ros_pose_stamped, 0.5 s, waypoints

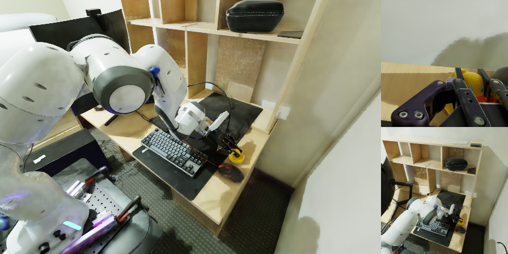R 609 -375 54, 2 -93 -37, -100 -3 0, 25. Camera 91 -482 625, 61 46 -64, 58 -81 -2
pose: {position: {x: 0.6089, y: -0.3746, z: 0.0540}, orientation: {x: 0.595, y: -0.577, z: 0.400, w: 0.391}}
gripper: {position: 0.0254}

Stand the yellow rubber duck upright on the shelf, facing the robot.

pose: {position: {x: 0.6303, y: -0.3104, z: 0.2323}, orientation: {x: 0.670, y: -0.486, z: 0.453, w: 0.331}}
gripper: {position: 0.0004}
